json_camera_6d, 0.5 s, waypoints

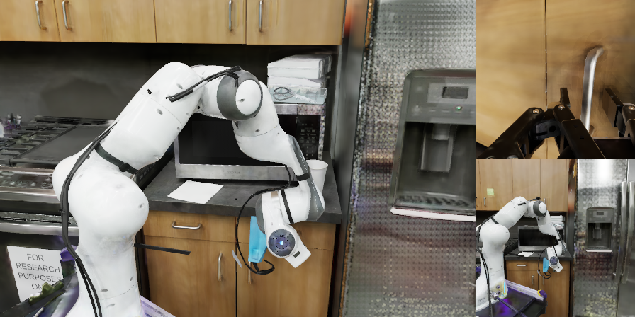R 156 259 1334, 13 14 98, 7 -99 13, 40. Camera 608, 0 -94 -35
{"arm": {"position": [0.156, 0.259, 1.334], "rotation": [-0.989, -0.052, 0.140, 0.070, -0.989, 0.128], "gripper": 0.040}}

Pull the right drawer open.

{"arm": {"position": [0.155, 0.259, 1.333], "rotation": [-0.989, -0.052, 0.139, 0.070, -0.989, 0.128], "gripper": 0.036}}
